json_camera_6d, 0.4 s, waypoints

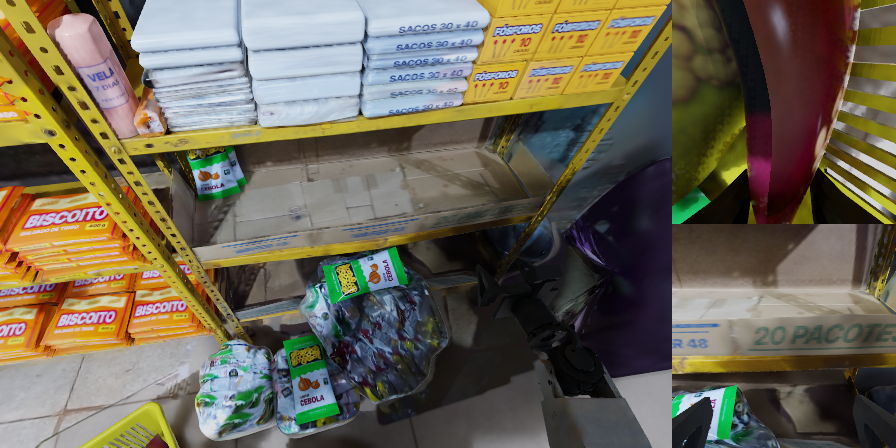R 331 87 669, -17 -68 72, 98 -14 11, 84. L -402 779 888, 32 33 89, 79 -61 -6, 35. Base. Camera 1228, 0 -60 -80
{"right": {"position": [0.331, 0.087, 0.669], "rotation": [-0.027, -0.723, -0.690, 0.985, -0.137, 0.105], "gripper": 0.084}, "left": {"position": [-0.402, 0.779, 0.888], "rotation": [-0.524, -0.722, 0.453, 0.791, -0.610, -0.058], "gripper": 0.035}, "base": [0.000, 0.000, 0.000]}

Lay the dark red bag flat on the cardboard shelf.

{"right": {"position": [0.332, 0.087, 0.669], "rotation": [-0.026, -0.722, -0.691, 0.985, -0.137, 0.105], "gripper": 0.084}, "left": {"position": [-0.397, 0.771, 0.887], "rotation": [-0.521, -0.729, 0.444, 0.796, -0.603, -0.057], "gripper": 0.029}, "base": [0.000, 0.000, 0.000]}
